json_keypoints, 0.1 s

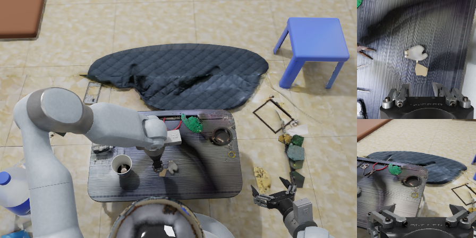R 296 -335 450, 78 20 -59, 25 -97 0, 102. L 405 34 343, 0 -1 -100, -99 -17 0, 43. Camera -40 -24 1542, 47 -2 -88, -4 -100 0
{"right": {"points": [202.7, -359.8, 521.0, 281.2, -276.4, 450.4, 311.7, -394.3, 450.1]}, "left": {"points": [404.4, 35.8, 463.1, 373.4, 29.0, 343.1, 435.9, 39.7, 343.1]}}

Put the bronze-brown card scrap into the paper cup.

{"left": {"points": [407.0, 17.6, 440.2, 375.2, 17.8, 320.2, 439.0, 16.5, 320.3]}}
